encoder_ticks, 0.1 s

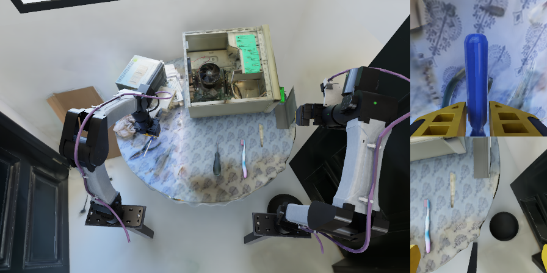R joints -13 76 97 -82 -5 -10, 275 -355 321, 49 -2 -87, -2 -100 1, 93. L joints -12 107 74 -54 8 -3, 332 216 63, 2 -16 -99, -16 -98 15, 14. Camera -136 -10 886, 50 0 -87, 5 -100 3
1903,2913,3154,1113,1986,1930,93,1913,3260,2887,1429,2145,2018,14

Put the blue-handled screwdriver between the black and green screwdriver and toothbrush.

1903,2913,3154,1113,1986,1930,93,1858,3247,2879,1433,2129,2131,0
